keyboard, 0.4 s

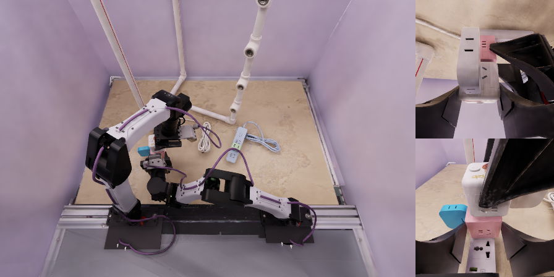R -211 778 348, -18 -1 98, 98 3 18, 60. L -203 720 378, -25 97 -3, 16 1 -99, 58. Camera 855, 0 88 48, 100 0 0

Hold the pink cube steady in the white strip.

R> a1 x41 L> d6 f10 w1 k1 l1 x40
